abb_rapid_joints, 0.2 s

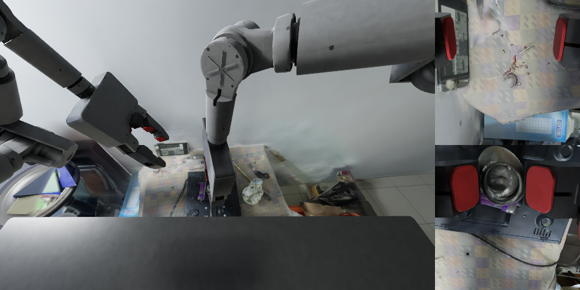R joints 26 112 147 59 -44 68 144, 344 11 97, -1 5 -100, -98 -18 0, 20. L joints -154 -79 126 -113 -74 124 6, 476 212 161, 8 -31 -95, -100 -3 -8, 106. Torso joints 387. Base. Head 0 52. Camera 139 -1 638, 61 -1 -79, -1 -100 1
T_ROB_R: MoveAbsJ [25.6,111.9,147.5,59.3,-44.0,68.2,144.5], vmax, fine, tool0;
T_ROB_R: g_MoveTo 19.9;
T_ROB_L: MoveAbsJ [-154.0,-79.0,126.1,-112.9,-74.1,123.8,5.7], vmax, fine, tool0;
T_ROB_L: g_MoveTo 106.0;
Set_torso [386.6];
Set_base [0.0,0.0,0.0];
Set_head [0.0,51.9];

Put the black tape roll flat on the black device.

T_ROB_R: MoveAbsJ [24.7,111.8,146.4,60.5,-44.4,66.3,145.0], vmax, fine, tool0;
T_ROB_R: g_MoveTo 10.8;
Set_head [0.0,51.8];
